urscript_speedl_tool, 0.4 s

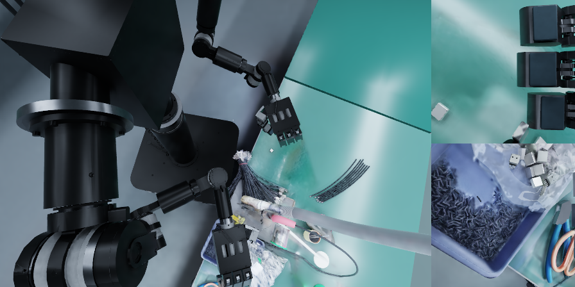R 79 829 -135, -8 99 7, 46 -3 89, 90, tips -112 -50 140, -141 -150 136, -117 -172 136, -91 -191 128. L 273 850 322, 25 96 13, 78 -12 -61, 10, tips -112 71 127, -93 92 119, -65 104 118, -42 121 110. Base. Camera 920, 0 95 32, 100 0 0

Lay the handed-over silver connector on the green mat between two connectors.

speedl(in_tool([-0.066, -0.023, 0.023, 0.03, 0.01, 0.33]), a=5) # right
rq_move(32) # right
set_thumb([0.000, 0.009, 0.004]) # right
set_index([-0.018, -0.021, -0.004]) # right
set_middle([-0.018, -0.022, -0.004]) # right
set_ring([-0.017, -0.022, -0.005]) # right
speedl(in_tool([-0.024, -0.005, 0.107, 0.46, -0.32, -0.10]), a=5) # left
rq_move(235) # left
set_thumb([0.000, 0.000, 0.000]) # left
set_index([0.000, 0.000, 0.000]) # left
set_middle([0.000, 0.000, 0.000]) # left
set_ring([0.000, 0.000, 0.000]) # left
set_base([0.001, 0.000, 0.005])
